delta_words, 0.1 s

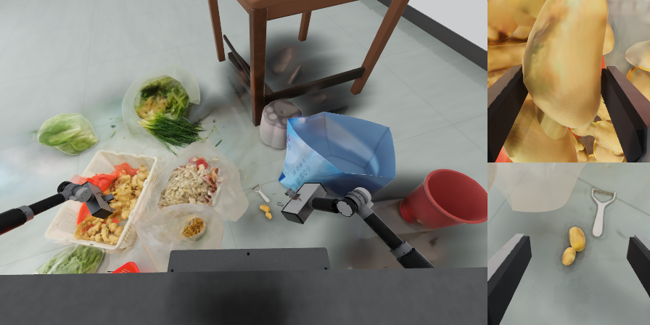R 141 807 326, -45 79 41, 66 -1 75, 50. L -665 961 358, -5 99 13, 61 13 -78, 36. Base. Camera 1093, -2 85 53, 100 3 0

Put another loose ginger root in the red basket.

R right 0 tipaway 0 close 1 L up 3 near 1 tipaway 0 close 13 B500500500
